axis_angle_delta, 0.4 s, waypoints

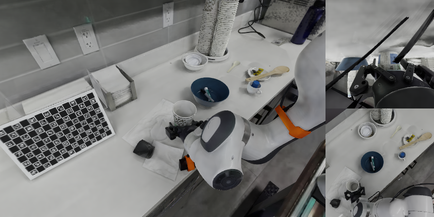R 541 281 27, 78 -38 -50, 44 90 0, 87. Camera 268 600 567, 52 -42 -74, -63 -78 0

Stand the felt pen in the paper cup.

position: -4.6 2.3 2.8; rotation: 0.78 0.38 0.50 0.1; gripper: 8.8
